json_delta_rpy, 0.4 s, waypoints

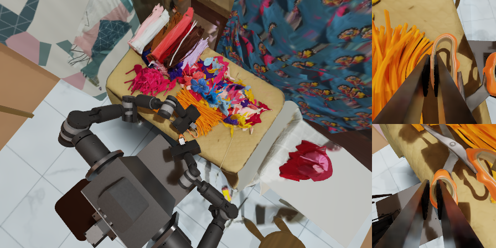R 297 65 50, 17 56 -81, 91 -40 -8, 9. L 407 58 51, 4 -53 -85, -100 -4 -2, 5. Camera 279 -21 1152, 10 12 -99, 73 -69 -1

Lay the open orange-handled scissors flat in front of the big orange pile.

{"right": {"position": {"x": 0.0, "y": 0.0, "z": -10.0}, "rotation": {"roll": 0.0, "pitch": 0.7, "yaw": 0.0}, "grip": 0.00}, "left": {"position": {"x": 0.0, "y": 0.0, "z": -12.0}, "rotation": {"roll": 0.3, "pitch": 0.1, "yaw": -0.1}, "grip": 0.00}}
